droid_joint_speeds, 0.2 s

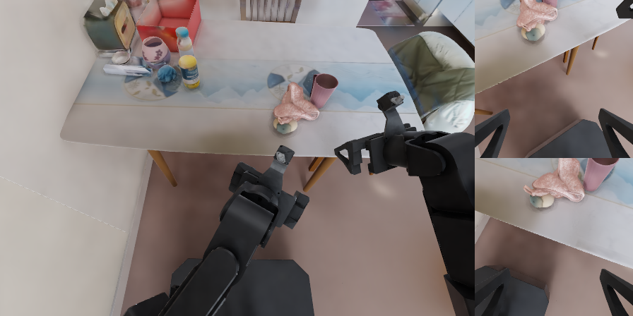R joints 1 28 1 -120 -32 3 75, 483 -249 178, 61 22 -77, 34 -94 0, 99. L joints -8 2 -43 118 -12 8 -66, 401 -55 151, 64 -37 -67, -50 -86 0, 99. Torso joints 53. Base. Camera 218 24 573, 50 0 -86, 1 -100 1

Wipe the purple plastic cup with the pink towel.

[0.00, 0.00, 0.00, 0.00, 0.00, 0.00, 0.00, 0.01, 0.00, 0.00, 0.00, 0.00, 0.00, 0.00, 0.00, 0.01, 0.000, 0.049, -0.010, 0.00]
